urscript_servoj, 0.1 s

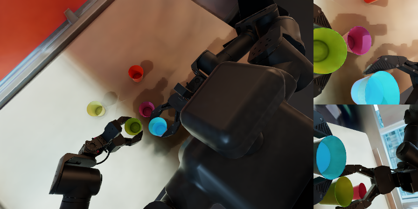R joints -15 -64 65 -149 -49 18 4, 157 85 158, 4 95 -32, 95 -13 -28, 73. L joints -67 85 -89 -136 34 20 -47, 248 132 95, -10 -63 -77, -99 17 -1, 75. Camera 138 111 824, 13 -16 -98, -77 -63 0
servoj([-0.2634, -1.1170, 1.1419, -2.6043, -0.8590, 0.3097, 0.0714]) # right
rq_move(81) # right
servoj([-1.1693, 1.4844, -1.5602, -2.3680, 0.5873, 0.3409, -0.8199]) # left
rq_move(77) # left

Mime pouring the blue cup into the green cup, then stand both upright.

servoj([-0.2031, -1.1369, 1.2088, -2.6014, -0.6138, 0.2383, 0.0477]) # right
rq_move(118) # right
servoj([-1.1545, 1.4988, -1.5717, -2.3738, 0.6015, 0.3501, -0.7766]) # left
rq_move(118) # left
